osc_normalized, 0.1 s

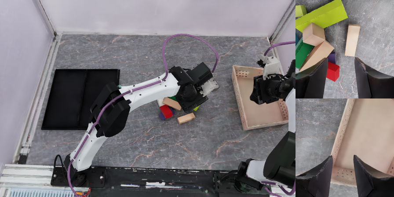R 301 -359 155, 59 26 -76, 36 -93 -3, 34. L 278 -100 90, 21 -31 -93, -87 -49 -3, 41. Camera -184 24 955, 50 3 -87, 4 -100 -1

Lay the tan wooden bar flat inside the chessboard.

[0.000, 0.000, 0.000, 0.000, 0.000, 0.000, 0.17, -0.001, -0.016, -0.019, 0.003, 0.003, -0.010, 0.01]
